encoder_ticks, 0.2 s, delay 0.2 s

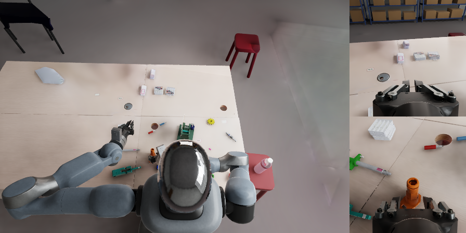R joints -18 73 -58 113 95 -19 73, 336 159 29, 46 38 -80, 47 -87 -15, 47. L joints -46 2 105 -133 -85 2 -34, 479 280 202, 86 -14 -49, -16 -99 -1, 12. Camera -116 27 1247, 52 0 -85, 2 -100 1
1839,2882,1389,3330,3129,1828,2876,47,1530,2069,3238,538,1085,2076,1666,12

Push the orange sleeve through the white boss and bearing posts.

1850,2886,1377,3314,3130,1839,2863,3,1530,2069,3238,538,1085,2076,1666,11
